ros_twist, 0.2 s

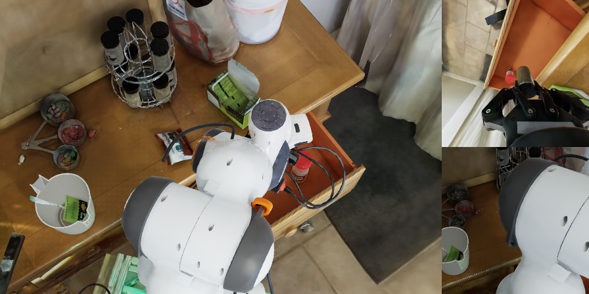R 394 -73 54, 22 -5 -97, 31 95 2, 44. Camera -206 -91 1384, 40 10 -91, 25 -97 0

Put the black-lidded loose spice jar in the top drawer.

twist: {linear: {x: 0.018, y: -0.058, z: -0.259}, angular: {x: -0.02, y: 0.03, z: 0.05}}
gripper: {position: 0.023}
